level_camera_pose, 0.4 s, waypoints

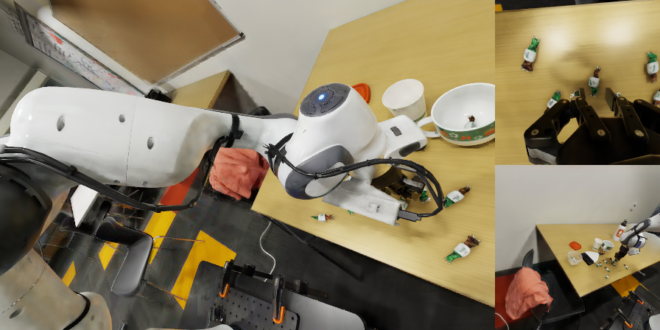R -68 568 267, -1 100 -3, -79 1 62, 37. Camera 636, -54 59 61, 74 67 0
R483642317499600497421501562037

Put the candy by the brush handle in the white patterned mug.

R481647317501600499423501564042
